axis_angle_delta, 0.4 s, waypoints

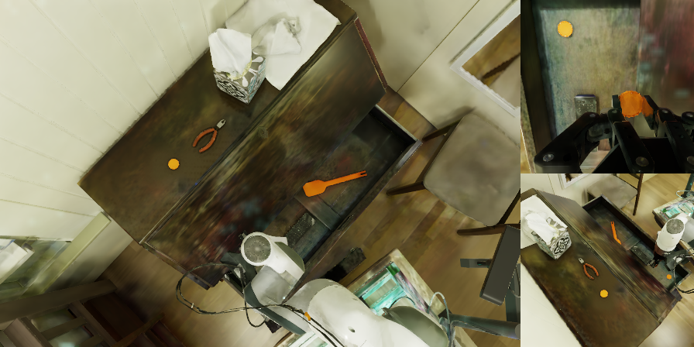R 407 100 228, 1 1 -100, 98 17 1, 30. Camera 408 80 1576, 14 -10 -98, -60 -80 0

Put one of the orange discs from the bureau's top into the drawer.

position: -6.8 -2.5 -10.9; rotation: -0.52 0.42 0.74 0.9; gripper: 0.1
